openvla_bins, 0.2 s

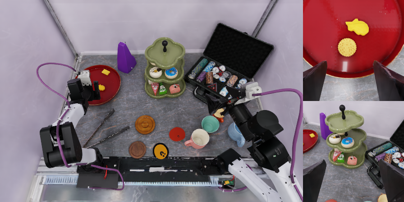R 245 -34 671, -36 -83 43, 93 -31 18, 87. L -330 -49 1010, -4 -44 90, 100 -5 2, 74. Camera 954, -3 -49 -87

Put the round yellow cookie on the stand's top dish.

128 128 128 128 128 128 255 123 129 130 127 129 129 216
